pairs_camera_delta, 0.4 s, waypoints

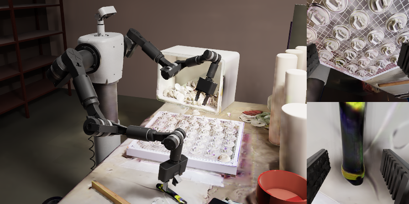R 76 387 1436, -12 88 46, -75 22 -62, 52. L 293 -4 1935, -34 93 17, 43 31 -85, 80. Camera 911, 0 -94 -34

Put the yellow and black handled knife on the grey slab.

R: position x=+6 y=+13 z=+3 rotation rx=+0.1 ry=-0.2 rz=-0.2 grip=+1
